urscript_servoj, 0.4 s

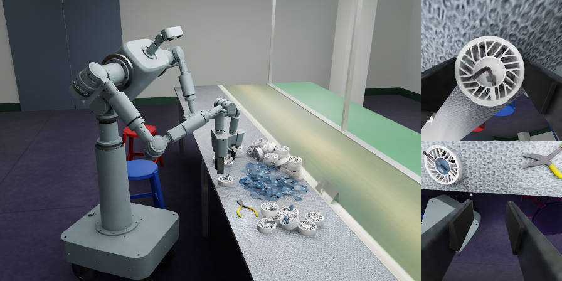R joints -2 86 -145 85 -143 107 26, 481 -139 135, 0 0 -100, 52 -85 0, 43. L joints -155 -99 132 -89 -10 123 -14, 411 198 38, -21 14 -97, -54 -84 0, 75. Camera 999 -1675 866, -32 88 -34, 94 34 0
servoj([-0.0334, 1.5090, -2.5263, 1.4819, -2.5030, 1.8593, 0.4481]) # right
rq_move(130) # right
servoj([-2.7060, -1.7300, 2.3109, -1.5516, -0.1757, 2.1440, -0.2413]) # left
rq_move(38) # left

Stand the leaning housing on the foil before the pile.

servoj([-2.7197, -1.7381, 2.3066, -1.5570, -0.1803, 2.1680, -0.2437]) # left
rq_move(75) # left
